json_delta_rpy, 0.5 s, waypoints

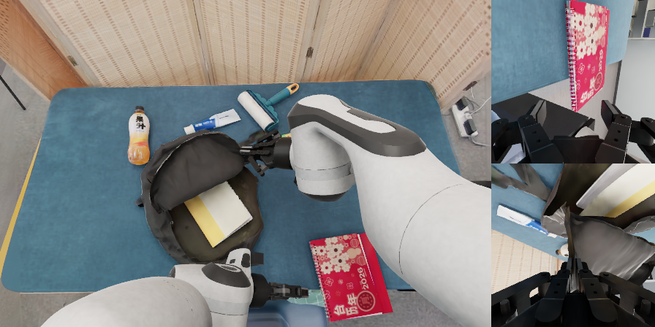R 538 9 203, 29 77 -57, -93 38 3, 4. L 204 -115 71, -3 -81 -58, 6 -58 81, 66. Camera 220 -11 863, 39 3 -92, 3 -100 -2

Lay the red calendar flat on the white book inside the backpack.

{"right": {"position": {"x": 0.0, "y": 0.1, "z": 0.0}, "rotation": {"roll": 0.0, "pitch": 0.1, "yaw": 0.1}, "grip": 0.00}, "left": {"position": {"x": -26.1, "y": -51.9, "z": -23.5}, "rotation": {"roll": -1.5, "pitch": -2.6, "yaw": -1.6}, "grip": 0.77}}
